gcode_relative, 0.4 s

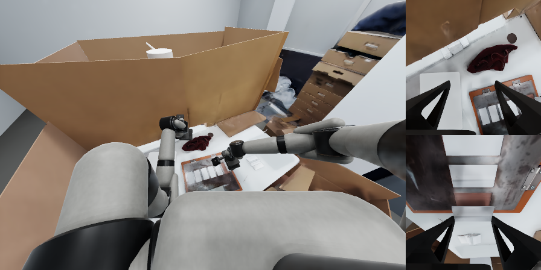R 422 -103 54, 4 -12 -99, 96 28 1, 73. L 538 191 179, 48 1 -87, 0 -100 -1, 89. Base. Camera 65 60 693, 69 1 -72, 0 -100 -1

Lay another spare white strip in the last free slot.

T1 G91 G1 X-2.9 Y2.5 Z-10.3 A-0.3 B0.5 C0.0 S69.4
